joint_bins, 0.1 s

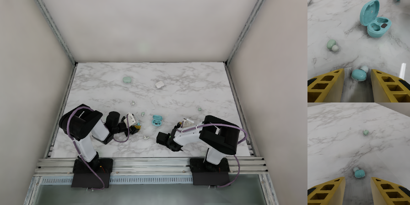R joints 67 95 33 -39 60 103, 209 -200 48, 75 -44 -49, -51 -86 -1, 39. L joints -27 103 12 57 29 22, 240 81 13, 40 -77 -50, -89 -45 -3, 39. Camera -167 -6 951, 51 -1 -86, -1 -100 1

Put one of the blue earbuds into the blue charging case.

128 128 128 128 128 128 107 128 129 128 129 129 129 83
